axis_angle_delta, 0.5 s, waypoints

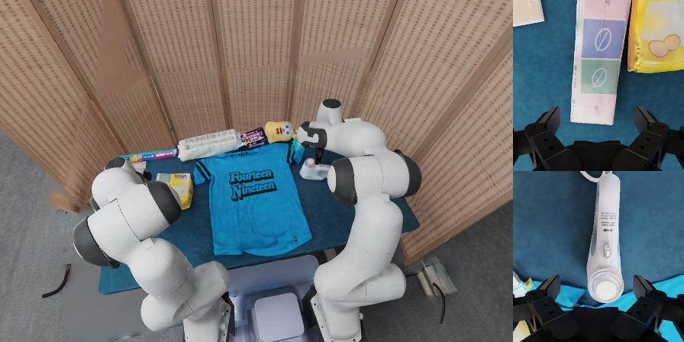R 608 -278 144, 1 0 -100, -96 27 -1, 85. L 410 498 118, 1 0 -100, -3 -100 0, 85. Camera -163 42 1186, 56 -2 -83, -7 -100 -2

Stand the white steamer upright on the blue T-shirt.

right position: -1.5 -2.1 -5.1; rotation: -0.05 0.02 1.00 0.7; gripper: 6.8
left position: 1.6 0.3 -3.7; rotation: 0.03 0.13 -0.99 5.1
